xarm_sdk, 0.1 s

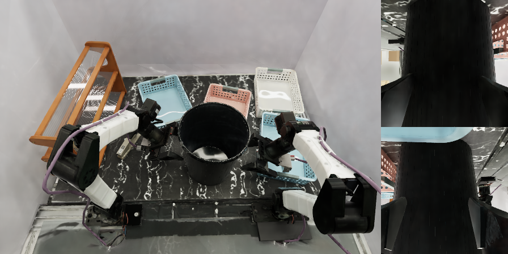R 171 -185 127, 5 51 -86, -99 15 4, 90. L 217 55 129, -13 -62 -77, 98 -19 -1, 90. Camera -199 21 864, 57 0 -82, -2 -100 -1
right.set_servo_cartesian([170.9, -184.9, 126.8, 177.5, 30.7, -100.0])
right.set_gripper_position(850)
left.set_servo_cartesian([217.2, 55.3, 128.6, -178.9, 39.5, 79.5])
left.set_gripper_position(850)

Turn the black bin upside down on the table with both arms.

right.set_servo_cartesian([182.3, -163.0, 135.4, 179.9, 34.4, -98.6])
left.set_servo_cartesian([215.5, 28.5, 134.3, -180.8, 42.3, 78.4])
